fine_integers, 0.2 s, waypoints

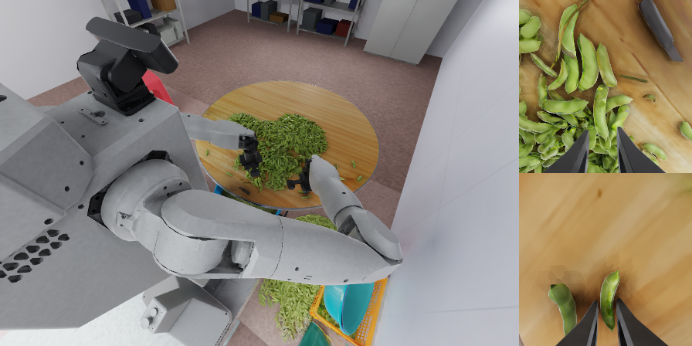R 537 -284 13, 0 0 -100, 72 70 0, 16. L 467 1 68, -1 0 -100, -74 68 1, 23. Camera -49 -379 906, 50 32 -80, 54 -84 0
53721,-28407,1326,-12220,-28934,-3,1601,46653,73,6826,12591,-28663,-69,2288

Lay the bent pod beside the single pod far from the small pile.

53787,-28333,1726,-12133,-28972,32,2372,47012,128,6260,12751,-28702,28,2356
